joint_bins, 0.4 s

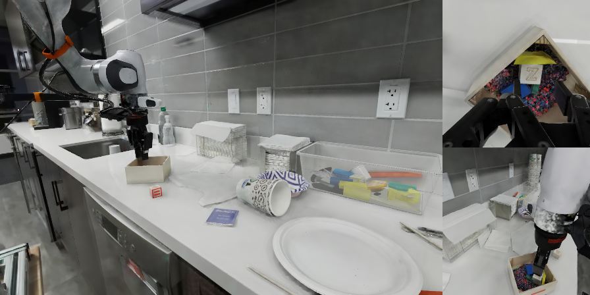R joints 14 -1 17 -136 1 137 22, 430 259 89, 1 2 -100, -14 99 2, 43. Camera 152 -517 294, 62 75 -23, 76 -65 -4

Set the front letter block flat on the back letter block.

128 128 128 129 128 128 128 125
